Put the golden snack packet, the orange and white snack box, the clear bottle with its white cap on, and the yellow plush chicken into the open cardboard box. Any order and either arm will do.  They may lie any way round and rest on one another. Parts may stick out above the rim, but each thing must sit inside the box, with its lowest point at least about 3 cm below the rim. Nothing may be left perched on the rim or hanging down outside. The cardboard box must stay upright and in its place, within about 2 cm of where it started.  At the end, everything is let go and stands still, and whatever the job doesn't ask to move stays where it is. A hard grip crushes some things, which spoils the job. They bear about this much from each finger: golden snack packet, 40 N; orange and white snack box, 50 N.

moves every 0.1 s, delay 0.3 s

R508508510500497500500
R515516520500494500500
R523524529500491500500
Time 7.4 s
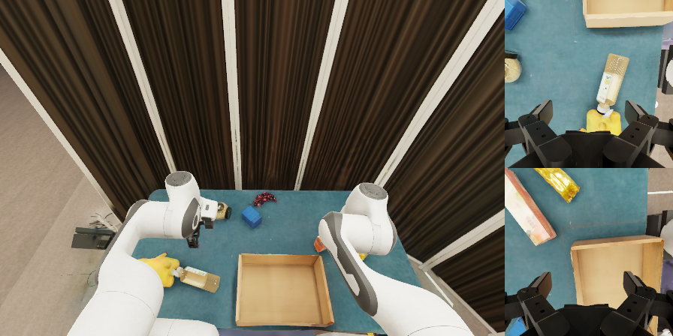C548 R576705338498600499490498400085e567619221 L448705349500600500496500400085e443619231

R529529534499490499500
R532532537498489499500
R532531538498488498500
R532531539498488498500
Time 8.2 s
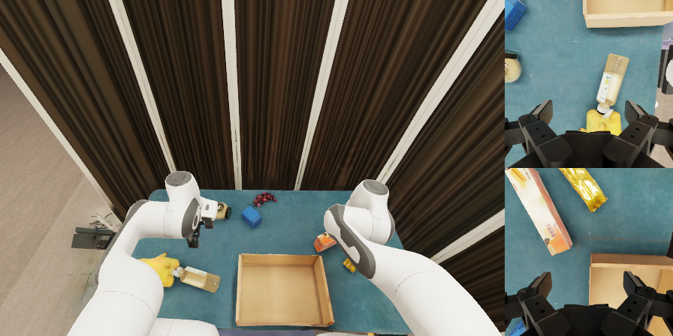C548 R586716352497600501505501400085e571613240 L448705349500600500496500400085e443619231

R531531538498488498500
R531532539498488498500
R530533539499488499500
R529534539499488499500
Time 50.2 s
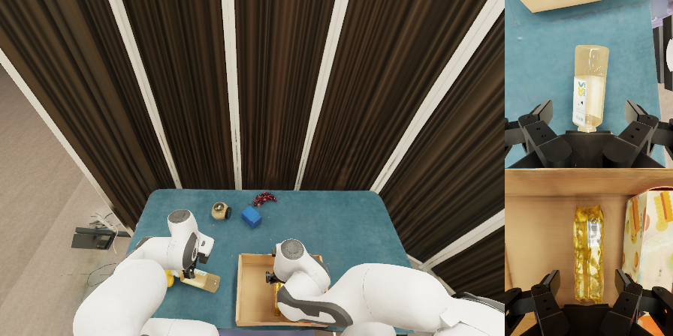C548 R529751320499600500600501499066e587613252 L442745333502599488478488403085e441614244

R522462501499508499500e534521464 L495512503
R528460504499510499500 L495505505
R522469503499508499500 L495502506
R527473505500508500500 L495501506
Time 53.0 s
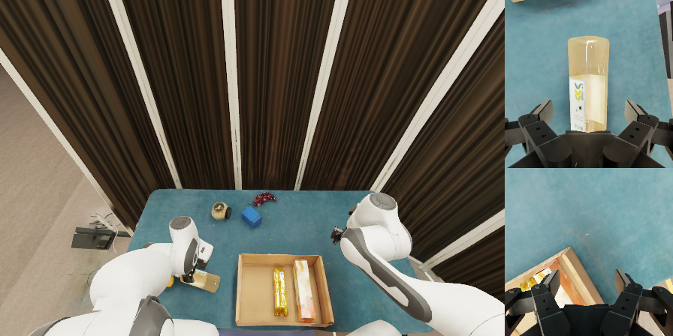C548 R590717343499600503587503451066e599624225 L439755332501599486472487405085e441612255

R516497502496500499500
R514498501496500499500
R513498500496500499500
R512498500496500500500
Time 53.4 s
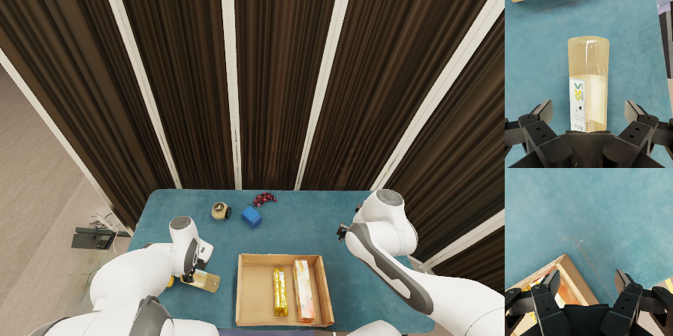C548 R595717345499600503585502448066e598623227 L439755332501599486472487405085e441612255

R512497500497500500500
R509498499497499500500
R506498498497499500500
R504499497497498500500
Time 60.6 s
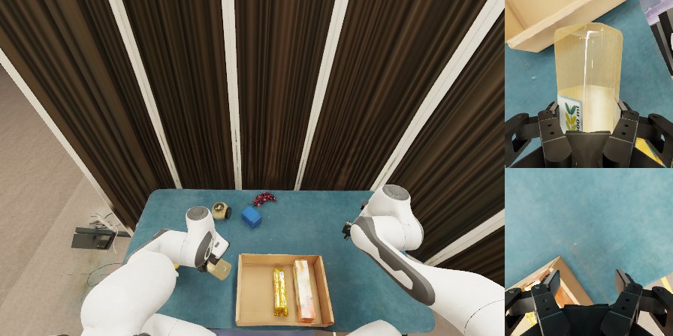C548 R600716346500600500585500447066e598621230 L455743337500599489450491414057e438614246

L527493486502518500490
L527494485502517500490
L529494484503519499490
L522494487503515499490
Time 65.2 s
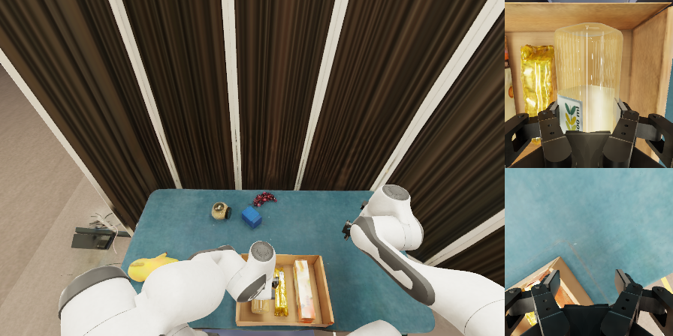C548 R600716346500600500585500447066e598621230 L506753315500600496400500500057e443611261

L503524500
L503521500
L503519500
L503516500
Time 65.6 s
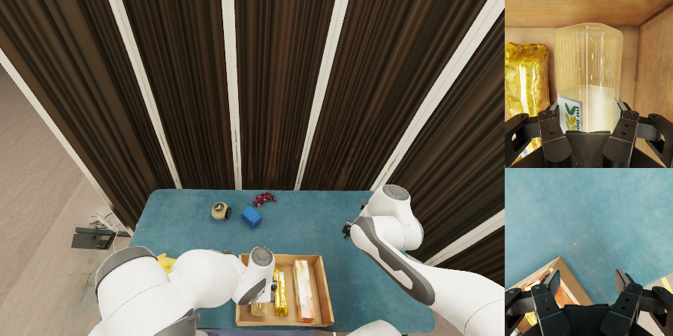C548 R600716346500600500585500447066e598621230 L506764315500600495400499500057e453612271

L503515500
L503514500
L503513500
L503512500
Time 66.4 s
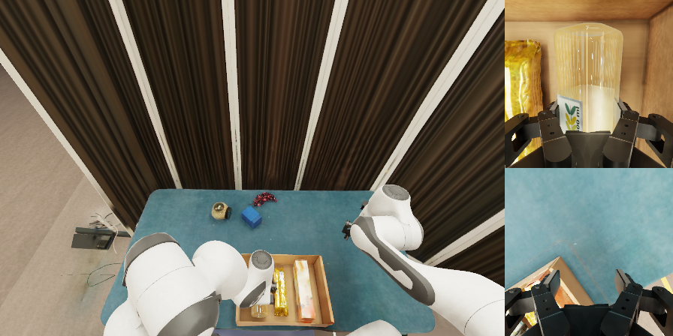C548 R600716346500600500585500447066e598621230 L506772315500600495400499499057e461614278

L502503499
L502503499
L501503499
L500502499
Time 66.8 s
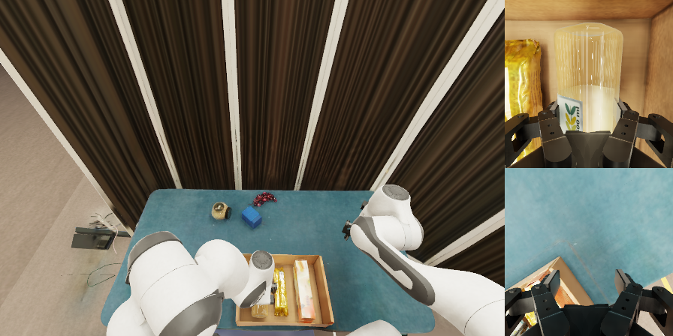C548 R600716346500600500585500447066e598621230 L506772315500600495400499500057e462614279

hold
hold
hold
L498499501
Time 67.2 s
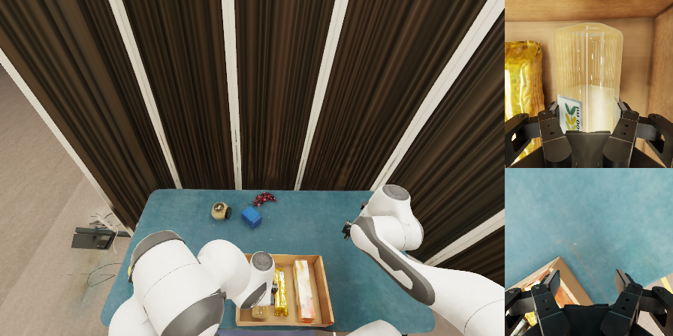C548 R600716346500600500585500447066e598621230 L507773315500600495400500501057e463615280

L498499501499500501528
L498499500499500501528
L499499500499500501528
L499499499499500501521
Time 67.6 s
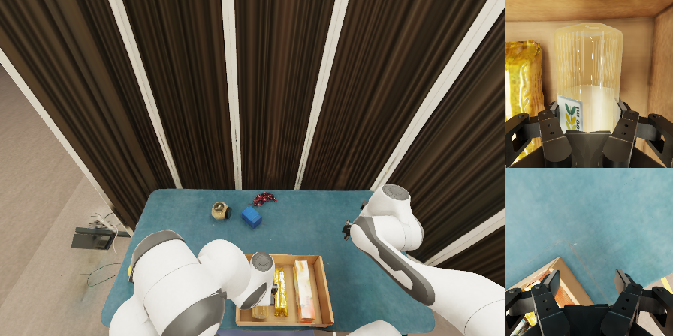C548 R600716346500600500585500447066e598621230 L507773315500600495400500501057e463615280

L499500498499500501513
L499500498
L499500498
L499500498
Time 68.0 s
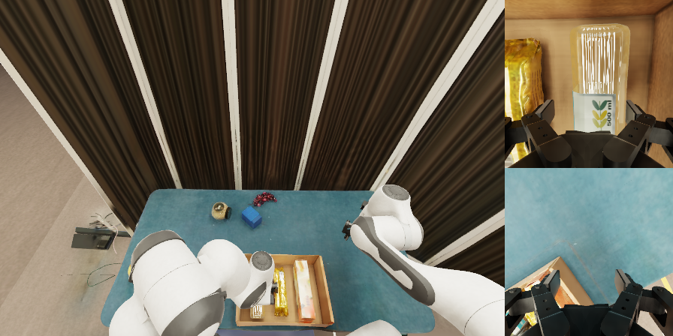C548 R600716346500600500585500447066e598621230 L507773315500600496400500501081e463615280

L499500498
hold
hold
hold
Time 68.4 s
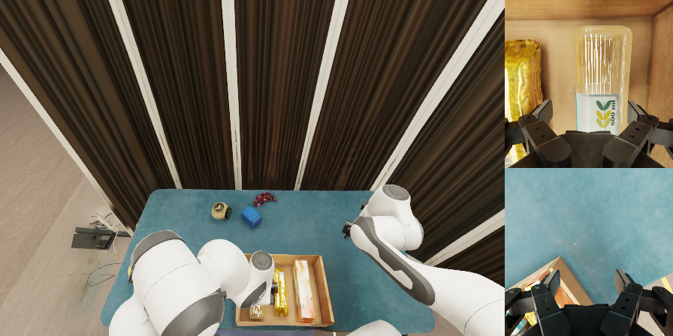C548 R600716346500600500585500447066e598621230 L507773315500600495400500501085e463615280

hold
hold
hold
L500477500
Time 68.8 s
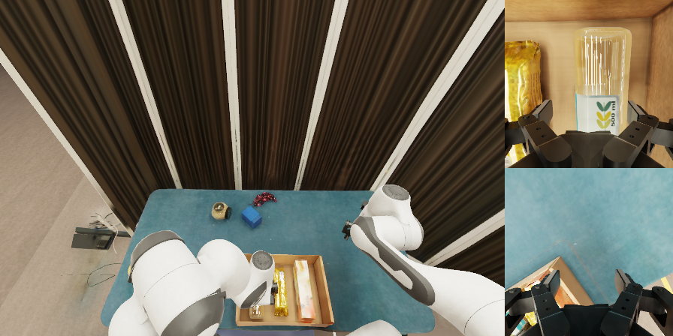C548 R600716346500600500585500447066e598621230 L506773315499600495400499501085e463614280

L500454500
L498433502501495499500
L495420504503489498500
L476424507504483498500
L458433509504480499500
L447457515503480499500
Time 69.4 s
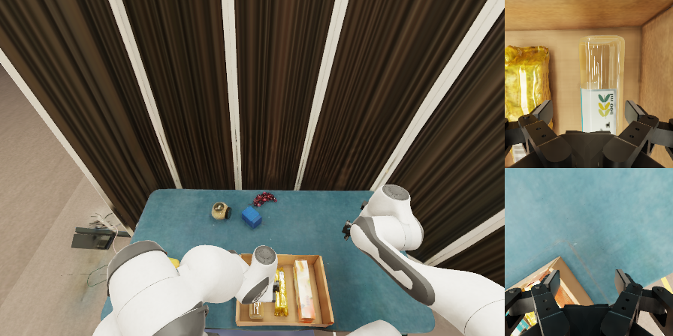C548 R600716346500600500585500447066e598621230 L507763315498600493400498501085e453612271

L444479518503481499500
L446494520502482500500
L462503513501487501500
L465505515501487501500
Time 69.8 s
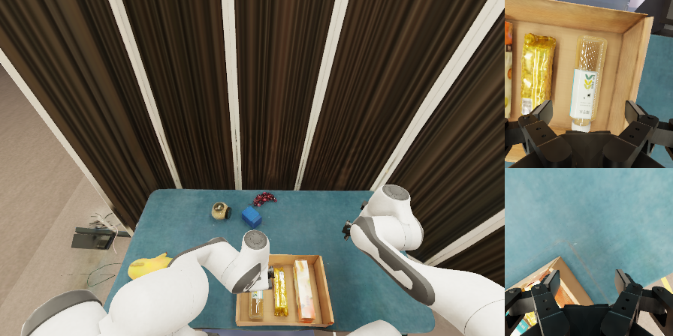C548 R600716346500600500585500447066e598621230 L499743319500600494401500485085e434613251

L464506517501487501500
L459506521501485501500
L467505516501488501500
L465505515501488500500
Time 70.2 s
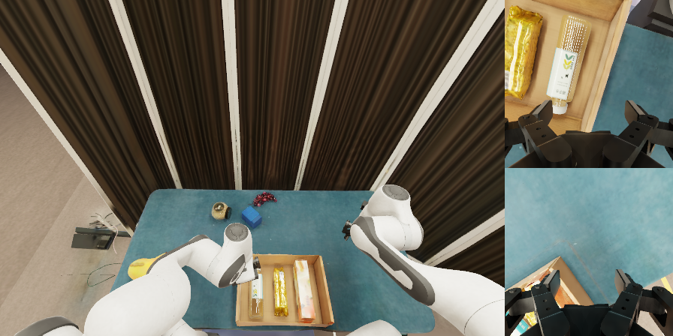C548 R600716346500600500585500447066e598621230 L487741325501600495404500472085e430615245

L462505514501488500500
L456506516501486500500
L465506512501489500500
L464506510502489500500
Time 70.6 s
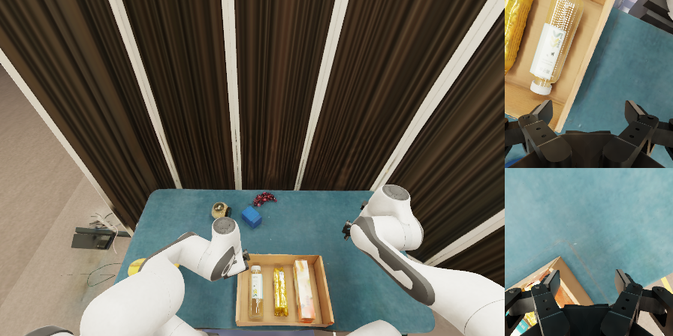C548 R600716346500600500585500447066e598621230 L477741331501600496408499461085e432615244

L461506509502489501500
L455506510502487501500
L464506507502490500500
L463506505502489500500
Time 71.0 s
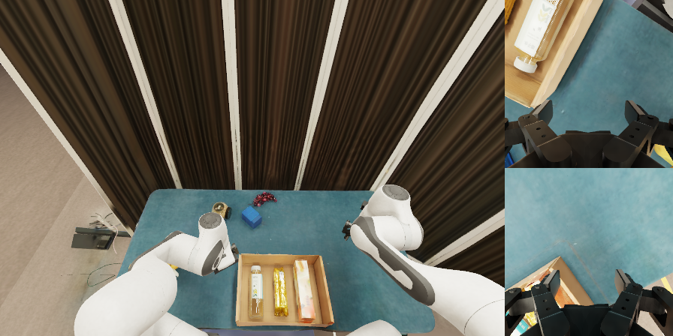C548 R600716346500600500585500447066e598621230 L466742335501600496413499450085e433615243

L461506504502489500500
L454506504502488500500
L464505502502490500500
L463505500502490500500
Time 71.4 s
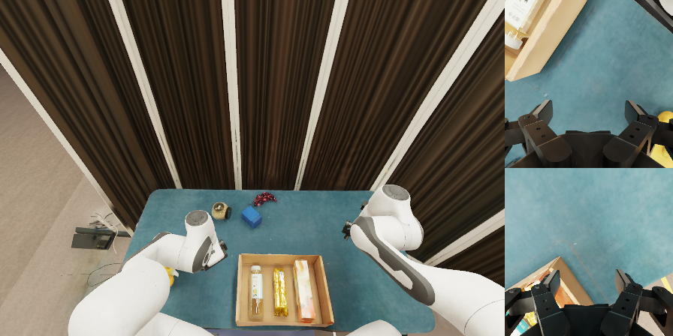C548 R600716346500600500585500447066e598621230 L455742337501600496420498440085e435615241

L461505498502490500500
L455505497502488500500
L465505497502491500500
L464505495502491500500
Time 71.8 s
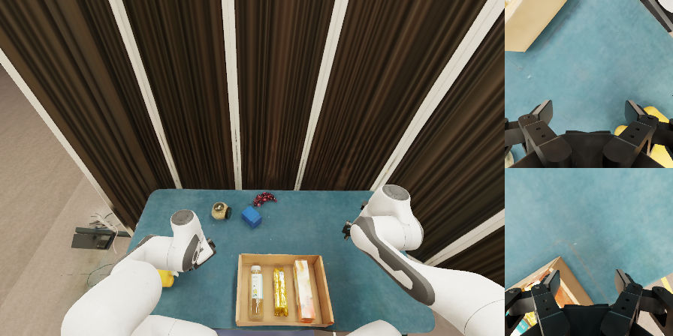C548 R600716346500600500585500447066e598621230 L443742338501600496427498432085e437615240

L462505493503490500500
L456505491503488500500
L465504493503491500500
L464504493503491500500
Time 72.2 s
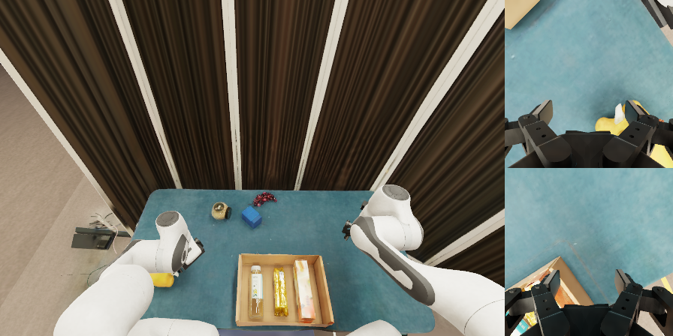C548 R600716346500600500585500447066e598621230 L432743337501600496435498424085e438616239

L463504492503490500500
L456505491503489501500
L465504494503491501500
L462504500503491501500
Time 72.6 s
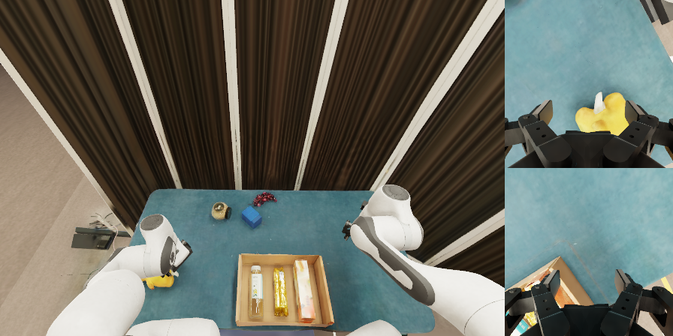C548 R600716346500600500585500447066e598621230 L422743334501600496443498418085e440616238

L459504506503490501500
L452505509502489501500
L460507508501492501500
L457509509500491502500
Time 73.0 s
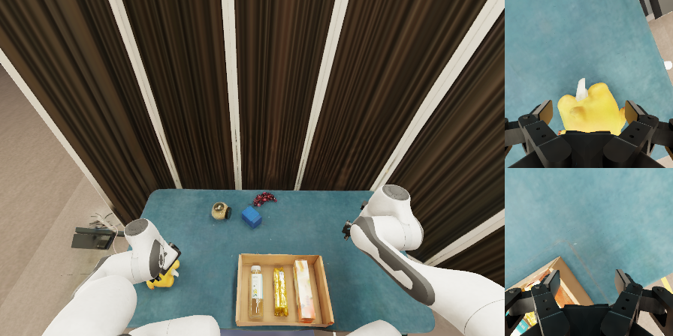C548 R600716346500600500585500447066e598621230 L412743331502600497453499412085e442616238

L454509511500490502500
L449509512501488502500e484492544
L459509510501490501500e486494537
L458510511501489501500
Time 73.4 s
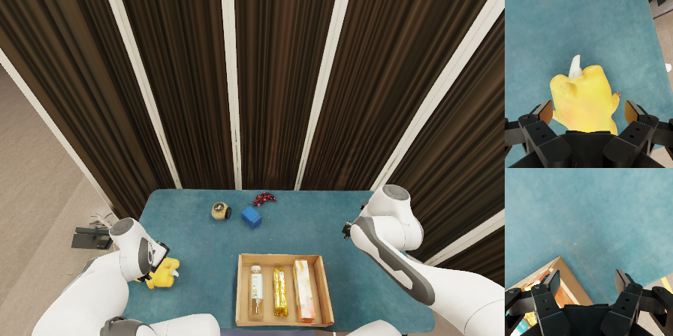C548 R600716346500600500585500447066e598621230 L400742332502600499463500407085e440614244

L457510513501489501500
L455509515501488501500
L462509514500490501500
L466512513500491502500
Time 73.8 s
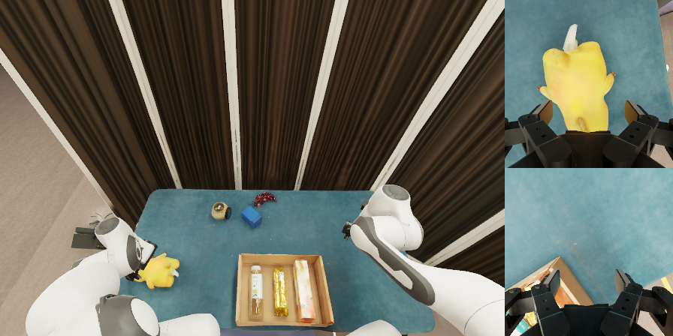C548 R600716346500600500585500447066e598621230 L387743333501600499473500404085e437613251

L471515512501493501500
L474516511501493501500
L477516510501494501500
L479514509501495502500
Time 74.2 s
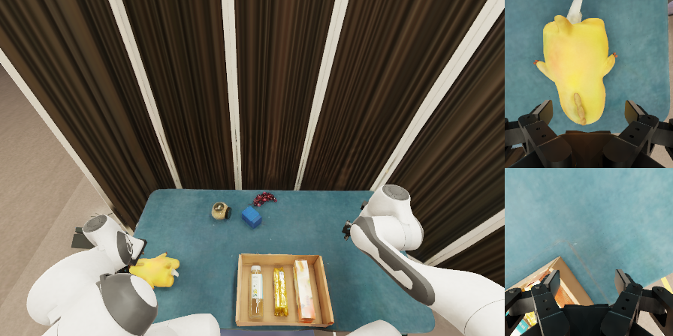C548 R600716346500600500585500447066e598621230 L377743335501600499483499401085e435612259

L481513509501496502500
L483512508501497501500
L484511508502497501500
L484511508502497501500
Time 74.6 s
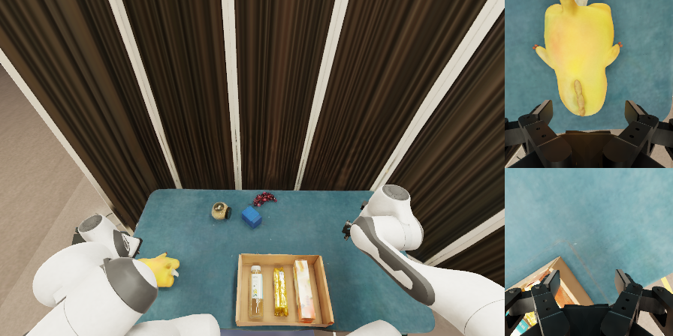C548 R600716346500600500585500447066e598621230 L372745336501600499489499401085e433612265

L485511507502497502500
L488510506
L491509506
L493508506
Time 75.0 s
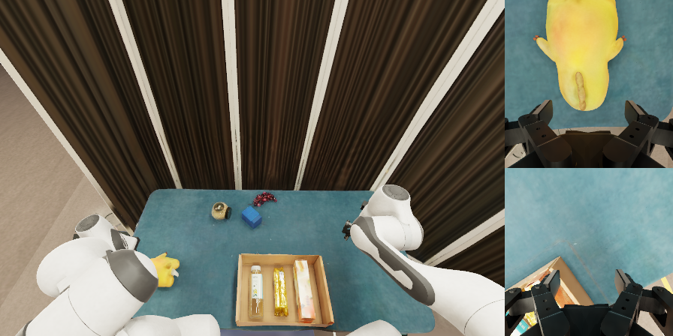C548 R600716346500600500585500447066e598621230 L369747337501600499493499400085e432612269

L494507506
L495506504
L497504502
L498502501
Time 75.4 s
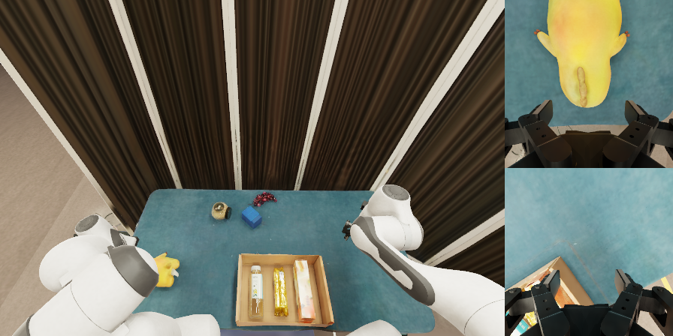C548 R600716346500600500585500447066e598621230 L367748338500600499494499400085e431613272

hold
hold
hold
hold
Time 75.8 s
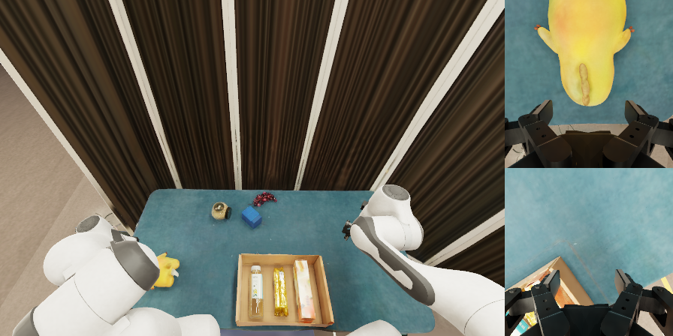C548 R600716346500600500585500447066e598621230 L366749338499600500494500400085e431613274

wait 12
L501500499
L502501498
L502516498
L503530498
L502541498
L499538498
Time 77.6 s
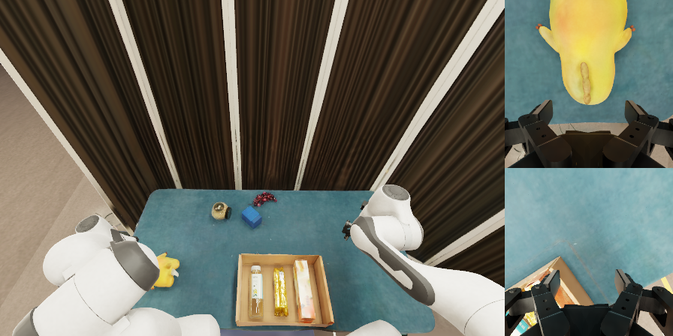C548 R600716346500600500585500447066e598621230 L366749339500600500494500400085e431613275

L496537498497500502500
L494532500498500502500
L494529502
L494526502
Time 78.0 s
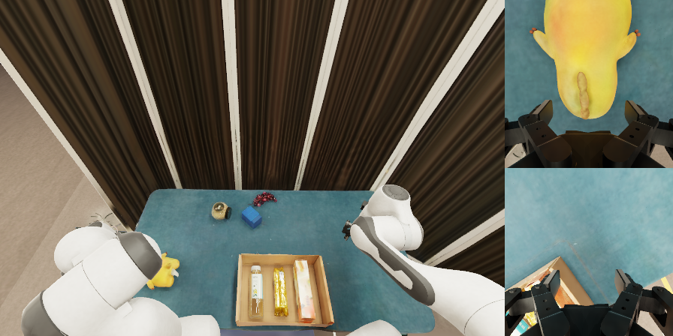C548 R600716346500600500585500447066e598621230 L368757338502600501495502400085e430614281

L494523502
L493520502
L492518501
L492517501
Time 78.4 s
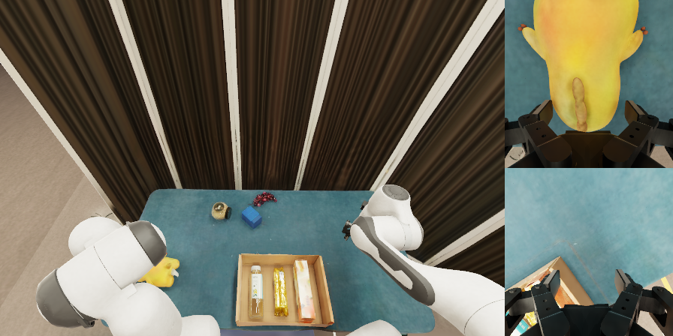C548 R600716346500600500585500447066e598621230 L369764338502600501495501400085e429616289

L493517501
L493517501
L493514502
L493511502
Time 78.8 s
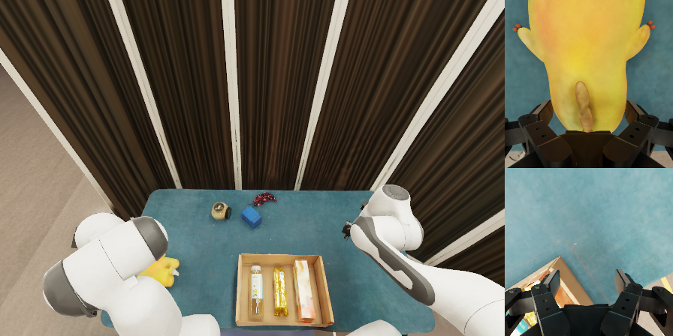C548 R600716346500600500585500447066e598621230 L369767338501600501495501400085e428618292

L494509502
L494508503
L494508503
L494508503
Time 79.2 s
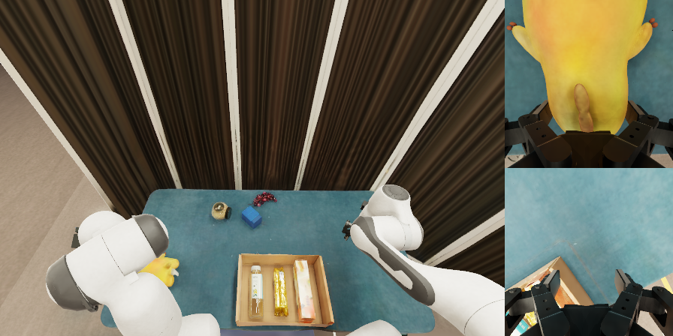C548 R600716346500600500585500447066e598621230 L368769337501600501495501400085e427619295

L495507502
L496505502
L497503501
hold
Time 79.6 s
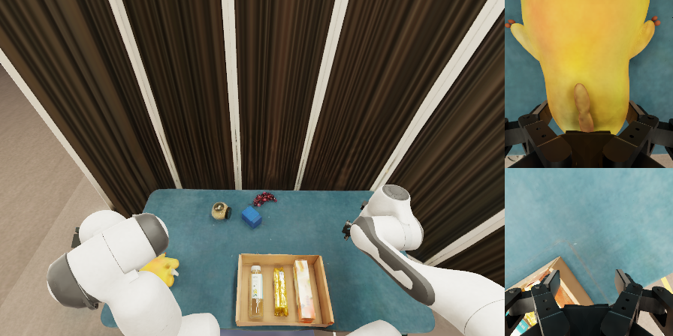C548 R600716346500600500585500447066e598621230 L368770338501600501495501400085e427619296

hold
hold
L501498500
L501498500
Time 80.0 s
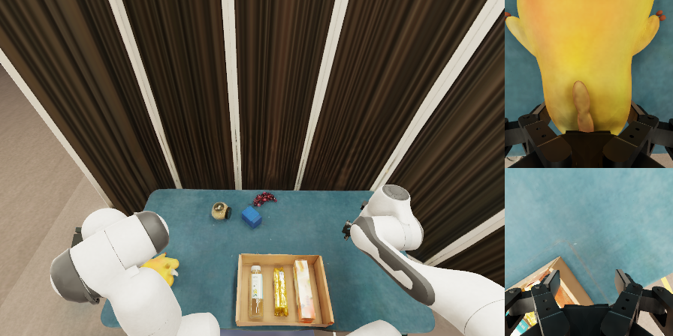C548 R600716346500600500585500447066e598621230 L367771338500600500495500400085e426620298

L501498500
L501498500
L501498500
L501498500
L501498500
L501498500
L501498500
L501498499
L502499499
L502499499
L502500498
L502500498
L502500498
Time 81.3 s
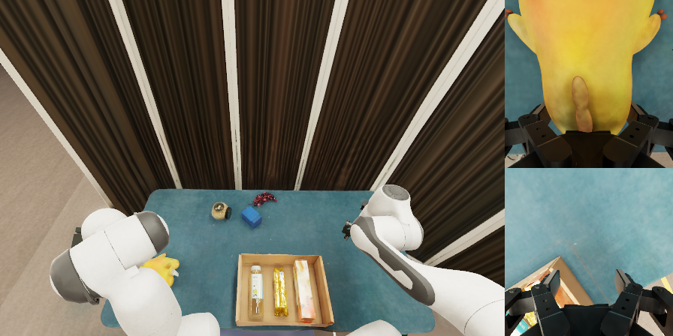C548 R600716346500600500585500447066e598621230 L366771339500600500495500400085e426620298

L502500498499500499460
L502500498499500499460
L501500498499500499460
L501501498499500499460
L501501498499501499460
L501501498499501499460
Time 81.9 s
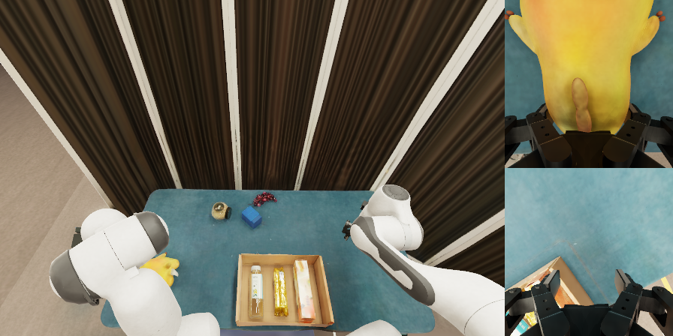C548 R600716346500600500585500447066e598621230 L367771339500600500495500400074e426620297

L501501498
hold
hold
hold
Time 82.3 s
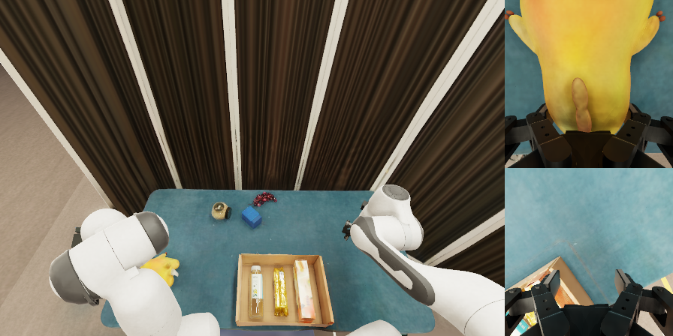C548 R600716346500600500585500447066e598621230 L367771338500600500495500400074e426620297

hold
hold
L499477501
L499453501
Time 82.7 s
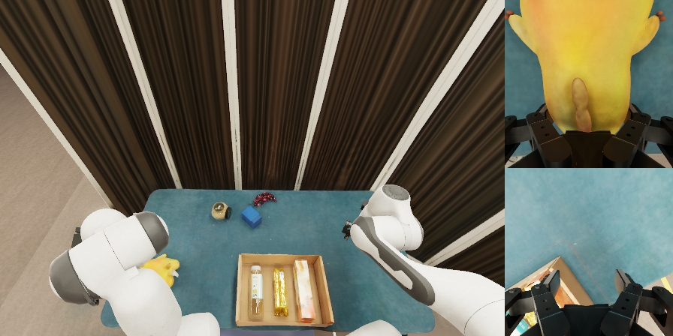C548 R600716346500600500585500447066e598621230 L367771338501600500494500400074e426620297

L501432503
L505417507503496500490
L519415506505495500490
L529418505505495500490
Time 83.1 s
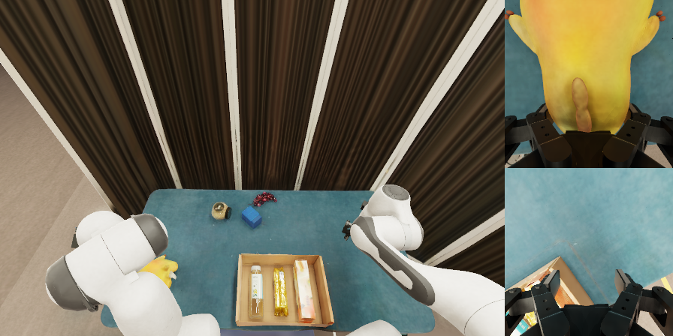C548 R600716346500600500585500447066e598621230 L366766336500600496491496401074e428618291

L540436502505496500490
L548454499505496501490
L552469497504496501490
L540481498503496501490
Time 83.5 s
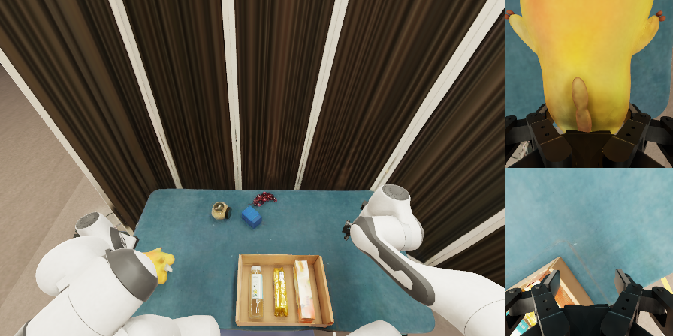C548 R600716346500600500585500447066e598621230 L369743336501600496491496400074e432612267

L539488497503496501490
L540492497503496502490
L545494496502497502490
L537494497502497502490
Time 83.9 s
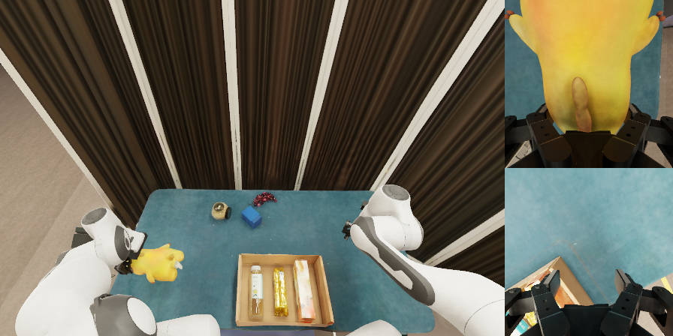C548 R600716346500600500585500447066e598621230 L382735335502600498491498400074e437613249

L538494497503497502490
L539495496503496502490
L545495495503496502490
L536495497503496502490
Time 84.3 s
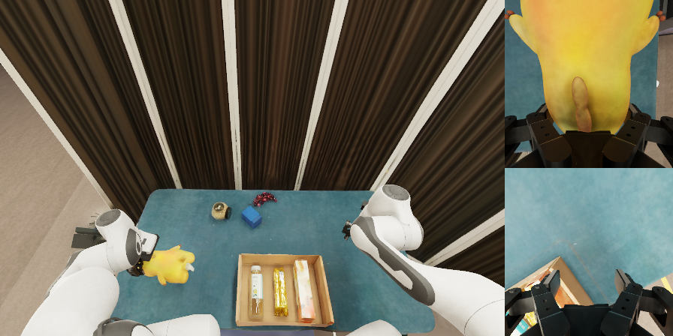C548 R600716346500600500585500447066e598621230 L394734333502600497491497400074e440615241

L539495498503496502490
L542495499503496501490
L549495499503496501490
L541495501503496500490
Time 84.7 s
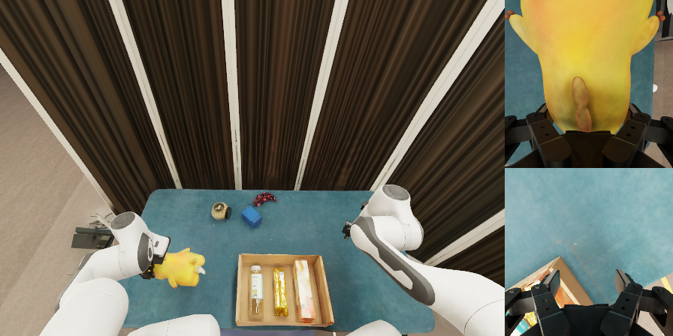C548 R600716346500600500585500447066e598621230 L405735331501600497491497400074e443617234

L543495505503496500490
L545496508503496499490
L551496511503496499490e489507488
L541497510503496500490e489505491
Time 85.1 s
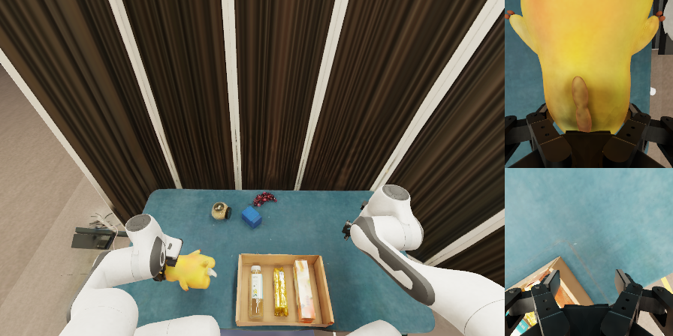C548 R600716346500600500585500447066e598621230 L416735329500600497491497400074e444620227

L542497510503496500490
L545497510502495499490
L550497511502495499490
L541497510502496500490
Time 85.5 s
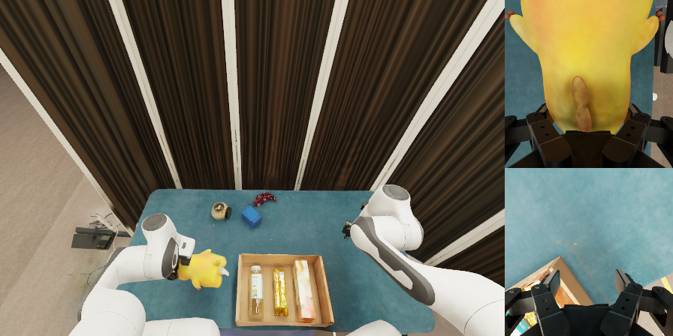C548 R600716346500600500585500447066e598621230 L427735331499600497490497401074e442622224

L542497508502496500490
L545498506502496499490
L551499505502496499490
L542499504502496499490
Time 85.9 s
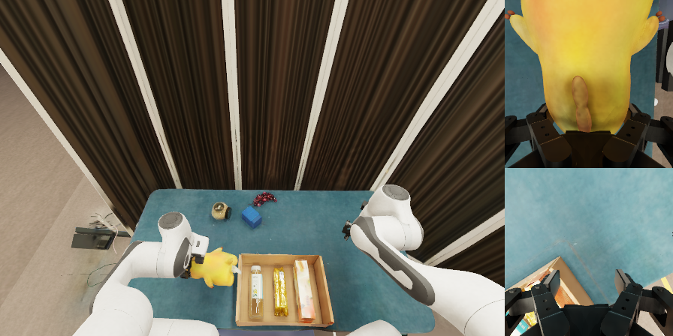C548 R600716346500600500585500447066e598621230 L439735332499600498491497400074e439622225

L543500502502496499490
L545500500502496499490
L551501498502496499490
L542501499502496499490
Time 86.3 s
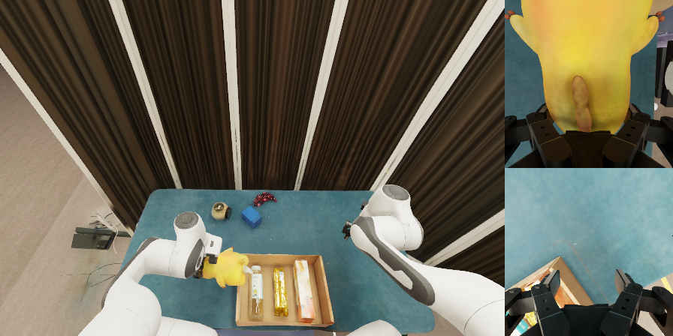C548 R600716346500600500585500447066e598621230 L451734332499600498490497401074e437622225

L543501496502496499490
L544501494503495499490
L550501491503495499490
L541501494503496499490
